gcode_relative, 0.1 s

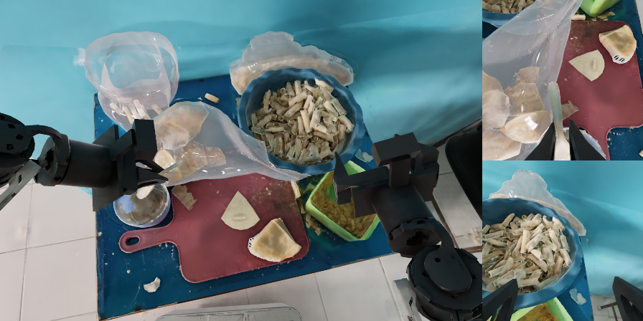R 445 -246 168, 93 -1 -38, 12 -95 30, 89. L 436 83 134, 10 -64 -76, -99 -16 0, 13. Camera 271 -24 569, 39 -5 -92, -7 -100 3

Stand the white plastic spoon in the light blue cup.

T1 G91 G1 X0.0 Y0.0 Z0.0 A0.0 B0.0 C0.0 S89.1
T2 G91 G1 X-1.2 Y2.3 Z-7.2 A-2.6 B-0.3 C-0.5 S7.2
